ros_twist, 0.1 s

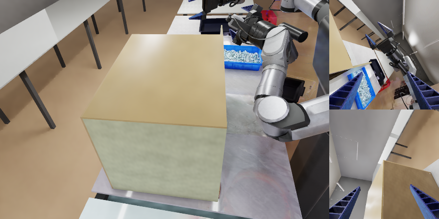R 580 -443 459, 87 47 -13, 5 -36 -93, 102. L 361 -239 483, 51 -86 1, -43 -25 87, 90. Camera 425 753 848, 21 -72 -66, -97 -21 -8

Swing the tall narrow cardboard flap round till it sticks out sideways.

finished: true
